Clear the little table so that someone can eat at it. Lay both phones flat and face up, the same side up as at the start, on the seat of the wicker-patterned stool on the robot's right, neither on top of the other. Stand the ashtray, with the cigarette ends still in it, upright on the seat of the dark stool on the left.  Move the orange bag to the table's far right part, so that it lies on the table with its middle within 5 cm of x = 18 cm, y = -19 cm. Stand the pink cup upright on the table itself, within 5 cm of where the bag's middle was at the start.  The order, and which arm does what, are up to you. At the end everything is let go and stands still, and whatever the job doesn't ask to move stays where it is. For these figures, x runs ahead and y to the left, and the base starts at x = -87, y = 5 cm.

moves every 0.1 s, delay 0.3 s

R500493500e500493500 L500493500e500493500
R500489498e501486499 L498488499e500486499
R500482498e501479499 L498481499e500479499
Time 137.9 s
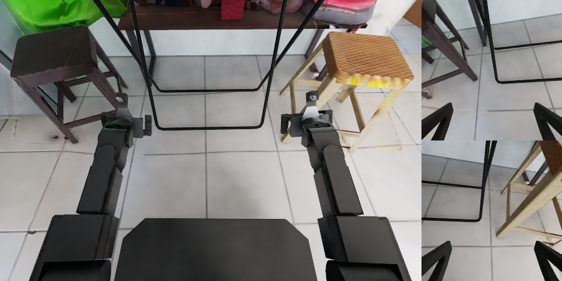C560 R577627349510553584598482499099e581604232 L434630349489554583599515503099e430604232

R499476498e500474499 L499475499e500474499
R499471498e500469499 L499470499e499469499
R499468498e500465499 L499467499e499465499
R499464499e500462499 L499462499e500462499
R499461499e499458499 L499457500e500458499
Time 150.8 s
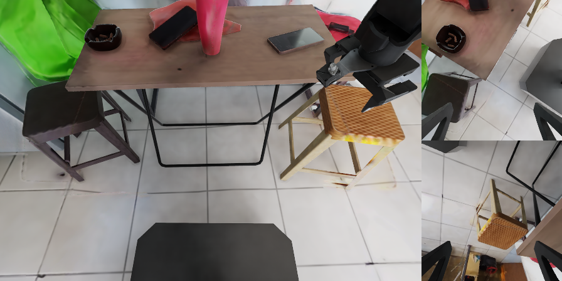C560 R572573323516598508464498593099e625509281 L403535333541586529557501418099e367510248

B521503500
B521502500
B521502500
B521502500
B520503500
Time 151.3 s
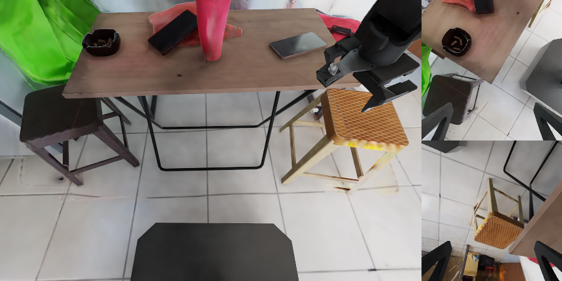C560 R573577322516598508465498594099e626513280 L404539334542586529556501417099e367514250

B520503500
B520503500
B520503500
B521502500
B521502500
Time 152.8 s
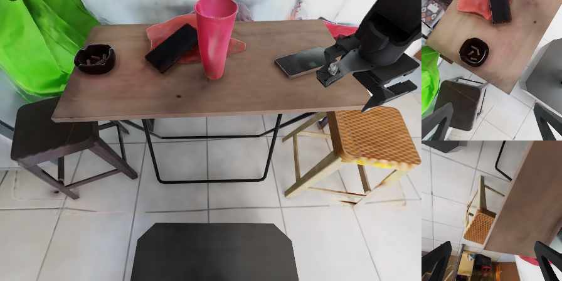C560 R573573322516598508464498593099e626508281 L404535333541586529557501418099e367509248

B521503500
B520503500
B520503500
B520502500
B520502500
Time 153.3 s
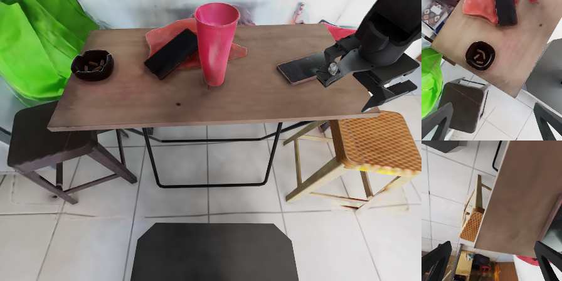C561 R573573322516598508463498593099e626509281 L404535330541586530558501418099e368510244

B521502500
B521502500
B521503500
B521503500
B520503500
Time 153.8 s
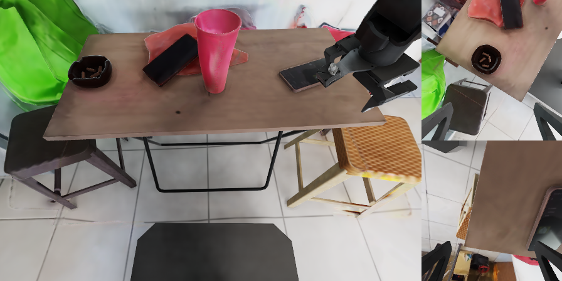C561 R570573320516598508464498593099e623509279 L402535332541586529556501417099e364510247

B520503500
B520502500
B520502500
B521502500
B521503500
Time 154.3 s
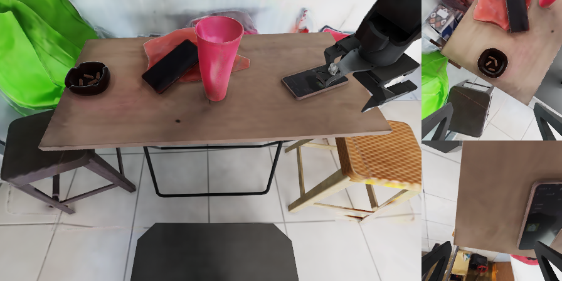C560 R571570319516598508464498593099e623505277 L402532330541586529556501417099e364506245

B521503500
B521503500
B520503500
B520502500
B520502500
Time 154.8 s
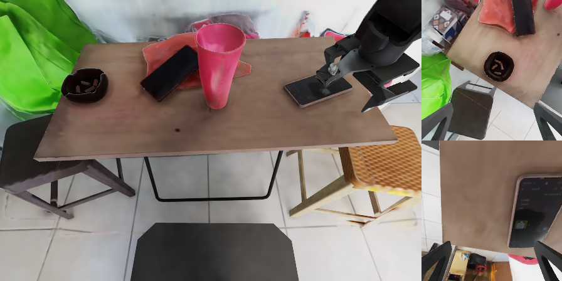C561 R574575321516598508464498593099e627511279 L405537331541586529557501418099e369512246

B520502500
B521502500
B521503500
B521503500
B521503500
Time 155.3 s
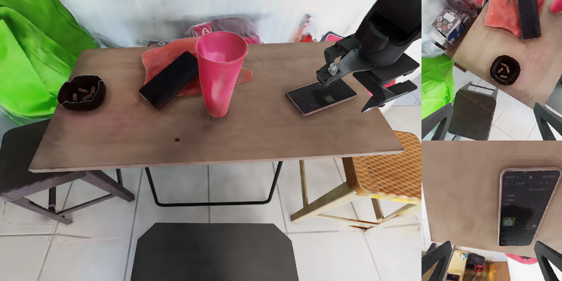C560 R574573320516598508465498594099e626508278 L405535332541586529556501417099e367509247

B520503500
B520503500
B520502500
B520502500
B521502500
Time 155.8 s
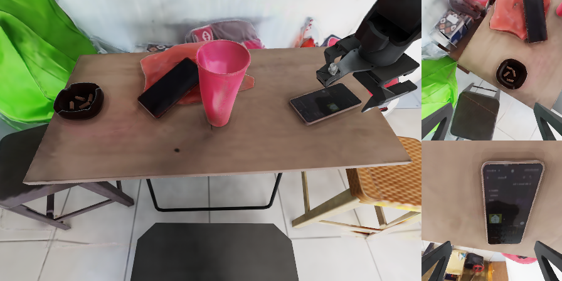C560 R572574321516598508464498593099e625510280 L403536331541586529557501418099e366511246

B521502500
B521503500
B516502500
B511502500
B506502500
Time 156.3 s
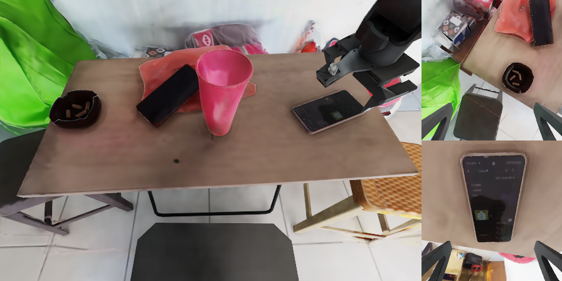C560 R573574321516598508464498593099e626510279 L404536331541586529557501418099e367511246

hold
hold
hold
hold
R499507495
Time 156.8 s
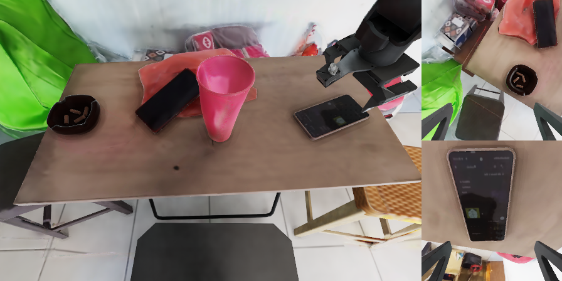C561 R575575320516598508464498593099e628512279 L406537331541586529556501417099e369512246

R498515489499498500500
R498526487498497500500
R498533488e498506503
R498527492e497499504
R503518494
R500514498
R499515496
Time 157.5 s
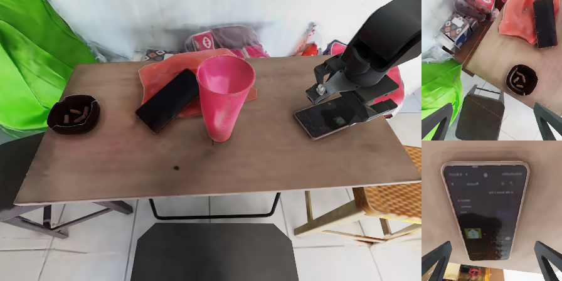C561 R574586318515599507463499593099e628515279 L406537331541586529556501417099e369512246

R499512496e497498504
R499506497e497494503
hold
hold
hold
